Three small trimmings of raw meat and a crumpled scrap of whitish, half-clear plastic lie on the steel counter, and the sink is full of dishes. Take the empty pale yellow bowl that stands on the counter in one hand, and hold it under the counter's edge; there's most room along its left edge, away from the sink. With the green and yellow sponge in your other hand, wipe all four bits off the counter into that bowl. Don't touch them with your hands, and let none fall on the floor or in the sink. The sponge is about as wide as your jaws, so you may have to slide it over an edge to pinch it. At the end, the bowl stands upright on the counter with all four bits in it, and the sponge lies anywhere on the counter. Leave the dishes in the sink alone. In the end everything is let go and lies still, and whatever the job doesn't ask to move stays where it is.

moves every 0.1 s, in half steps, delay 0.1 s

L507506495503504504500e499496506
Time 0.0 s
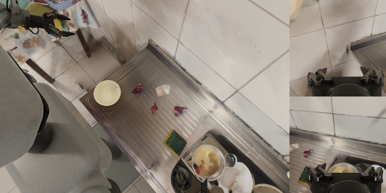C571 R573678227535559572590501455090e460644137 L422678397577556529535501406090e320646301

L530522482510518510500e498486524
L560544460519540519500e496472550
L582568428522560526500e499462574
L588586395526576528500e504456589
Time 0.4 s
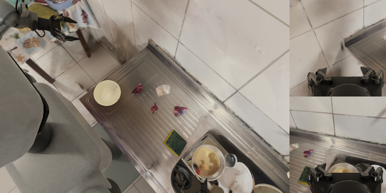C571 R573678227535559572590501455090e460644137 L430684392576562521515515402090e320643308

L583598363528590529500e511454597
L565606333524600527500e521456604
L539604314519606524500e531460607
L506596312514604521500e536468601
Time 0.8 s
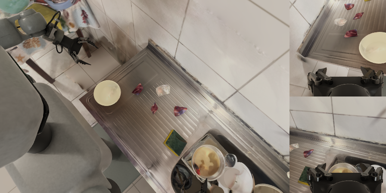C571 R573678227535559572590501455090e460644137 L445704365565575487448531421090e323634328

L481578324508596515500e540476590
L467560350503584511500e538484573
L463542387501564507500e531490556
L474524431500538504500e520494531
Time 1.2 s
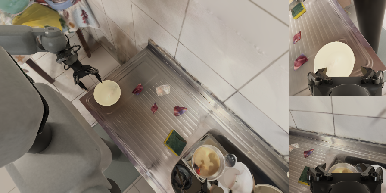C571 R573678227535559572590501455090e460644137 L441719333538583459408528472090e330630345

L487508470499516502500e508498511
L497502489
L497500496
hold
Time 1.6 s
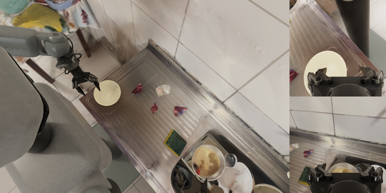C571 R573678227535559572590501455090e460644137 L439721327532583455405527483090e332629348

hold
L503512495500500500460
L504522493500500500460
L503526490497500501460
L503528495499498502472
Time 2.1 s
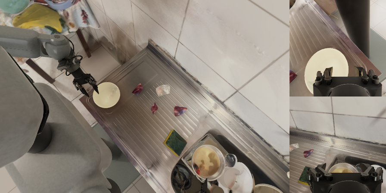C571 R573678227535559572590501455090e460644137 L440724326532583454405527484053e333629350

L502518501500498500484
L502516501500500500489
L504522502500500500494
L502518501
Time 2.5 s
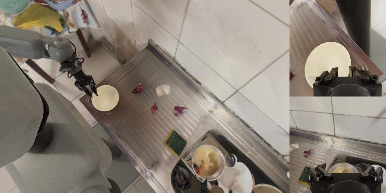C571 R573678227535559572590501455090e460644137 L441728325532583454405528483029e335629353

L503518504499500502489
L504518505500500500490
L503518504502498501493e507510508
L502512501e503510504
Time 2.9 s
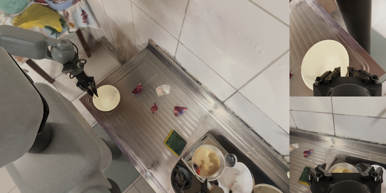C571 R573678227535559572590501455090e460644137 L441731325532583454405527483018e338629356

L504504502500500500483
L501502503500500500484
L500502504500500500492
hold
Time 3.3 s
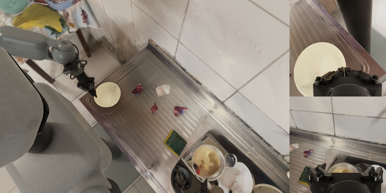C571 R573678227535559572590501455090e460644137 L442732325532583454405527483004e338630356

hold
hold
L499492502
L499482502
L502472501
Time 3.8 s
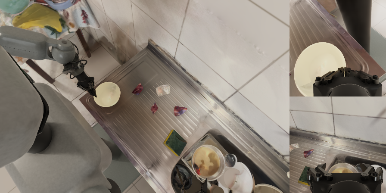C571 R573678227535559572590501455090e460644137 L441732326531583454405526483004e337630356

L506466497
L505466496
L504478497
L505490498
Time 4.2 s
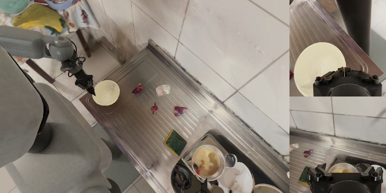C571 R573678227535559572590501455090e460644137 L441726326531583454405526483004e335631353

L504494497
L502494496
L502496496
L504496497
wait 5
L501504512e503500504
L501512544502496505498e512500516
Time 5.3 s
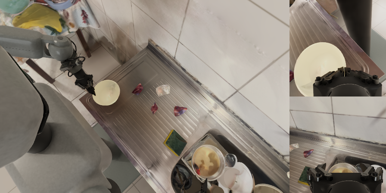C571 R573678227535559572590501455090e460644137 L441725326532583454405527483004e335631353

L504522589504492509498e524500531
L509526630507488513498e535500541
L514522660507484513498e544498549
L524512679508482511498e551494553
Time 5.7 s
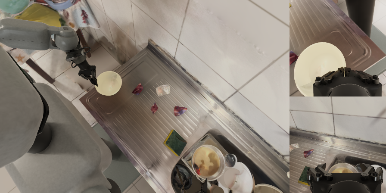C571 R573678227535559572590501455090e460644137 L443729344529586457405521478004e341631359

L529498686509480509498e556494553
L536482678506478506498e556492548
L539470664505480503498e554488543
L535466642506482501498e549486536
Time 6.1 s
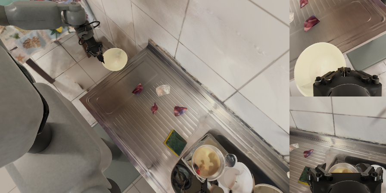C571 R573678227535559572590501455090e460644137 L451726378530588464407518467004e351629369

L527470606504486500498e536490526
L515482565502492501498e524494515
L504494530e511498506
L498502508
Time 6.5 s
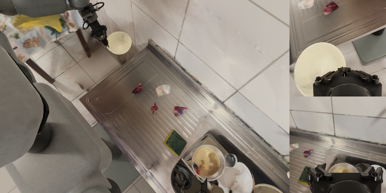C571 R573678227535559572590501455090e460644137 L456721396533589469410519460004e358627374

L495502502
L496502503
hold
hold
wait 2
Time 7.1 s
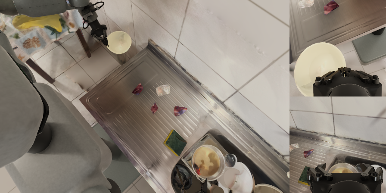C571 R573678227535559572590501455090e461644137 L456721396532589469410519460004e359627375

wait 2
R502504505498496499500e508498498
R506512519496488498500e531492494
R509528539493476496500e560486489
R506546556488464493500e591478488
R500562571485454494500e616472492
